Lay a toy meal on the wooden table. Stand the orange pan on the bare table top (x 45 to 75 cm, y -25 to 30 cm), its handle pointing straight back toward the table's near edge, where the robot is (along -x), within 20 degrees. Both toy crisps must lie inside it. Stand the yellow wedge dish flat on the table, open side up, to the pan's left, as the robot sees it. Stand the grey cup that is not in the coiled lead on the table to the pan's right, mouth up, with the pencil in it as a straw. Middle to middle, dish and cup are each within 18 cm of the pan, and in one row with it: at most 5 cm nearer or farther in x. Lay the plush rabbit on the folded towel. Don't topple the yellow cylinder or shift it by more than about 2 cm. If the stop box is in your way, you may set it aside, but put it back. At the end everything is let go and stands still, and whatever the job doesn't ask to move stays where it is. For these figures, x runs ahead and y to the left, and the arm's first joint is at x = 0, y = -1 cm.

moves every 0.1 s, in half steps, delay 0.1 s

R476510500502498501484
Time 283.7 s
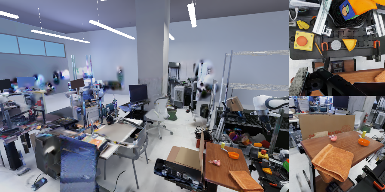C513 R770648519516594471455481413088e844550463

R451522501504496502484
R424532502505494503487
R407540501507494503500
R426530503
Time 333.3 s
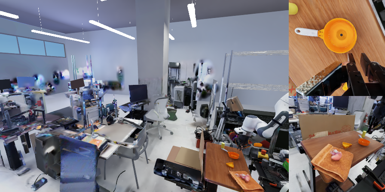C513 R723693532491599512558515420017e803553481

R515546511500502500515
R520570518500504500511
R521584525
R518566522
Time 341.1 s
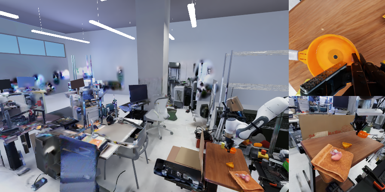C513 R704705539510599507415513449005e774569480

R467524513502554492495
R468524516502554492495
R468524516502556492495
R469526514502556492495
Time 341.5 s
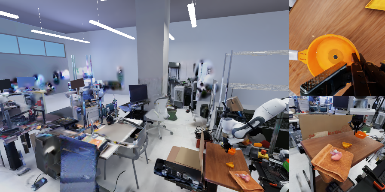C513 R699706540512599503404512474005e770573480

R467526513502556492495
R467528513503554493495
R467530513503554493495
R473540511502546492495
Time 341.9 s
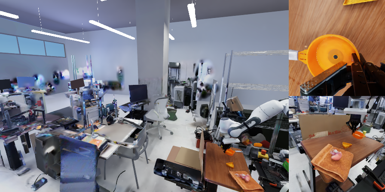C513 R695708541512599499401512501005e766577481

R480546510502536492495
R484548510502528492495
R489542508502520492495
R494536508502512492495
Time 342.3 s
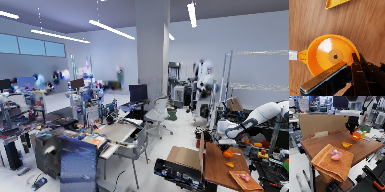C513 R692712542512599497403513519005e763581481

R496532509501508494495
R497532507501504494495
R498534508501504494495
R498536508501504494495
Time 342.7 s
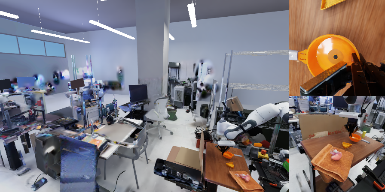C513 R692714542513599497403514521005e761583481

R497532507
R497526507
R495522506
R495518506
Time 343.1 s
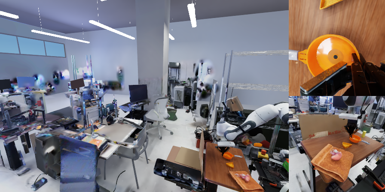C513 R692716542514599497403514522005e760585481

R495518506
R495518506
R497516505
R498512504
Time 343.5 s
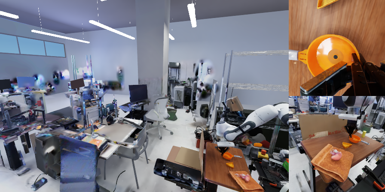C513 R692717543514599497404515523005e759586481

R499506502
hold
R501496498
R501494498
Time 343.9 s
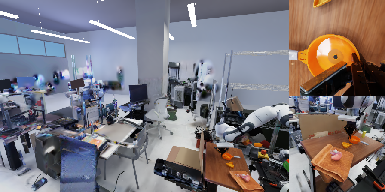C513 R691719543516599497404516523005e758588482

R503496499
R503496499
R504496497
R504496497
R504496497
R504496497
R504496497
R504496497
R504496497
R504496497
R504498497
R504498497
R504500497
R504500497500498500517
R501500498500498500517
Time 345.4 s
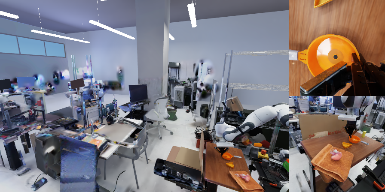C513 R692719543516599497404516523005e758587482

R501500498500498500516
R498500499500498500506
hold
hold
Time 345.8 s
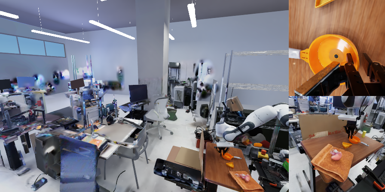C513 R692718543516599497404516523022e758587482

hold
hold
hold
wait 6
R500478500500500500540
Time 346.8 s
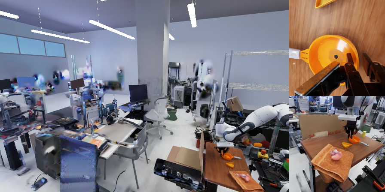C513 R692718543516599497404516523022e759587482

R500456500500500500540
R525444498491494505540
R552438493481490507531
R580446489472484509521
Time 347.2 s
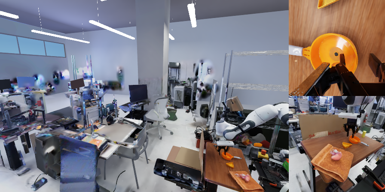C513 R692714543515599495403515521049e760584482

R598456484462482511512
R575472482468486512500
R572478479465486512500
R573480472464484512500
